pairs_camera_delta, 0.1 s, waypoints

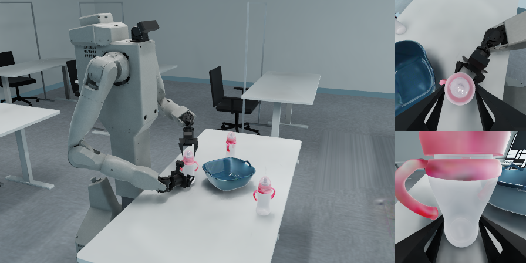R -50 250 1981, 58 -11 81, 81 20 -55, 65. L -48 131 1947, 0 94 -33, -100 1 1, 59. Camera 951, 0 -94 -34

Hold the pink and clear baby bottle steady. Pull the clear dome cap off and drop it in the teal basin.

R: position x=+0 y=+0 z=+0 rotation rx=+0.0 ry=-0.1 rz=+0.0 grip=-41 | L: position x=-1 y=-3 z=-2 rotation rx=-0.8 ry=-0.2 rz=+0.0 grip=-40
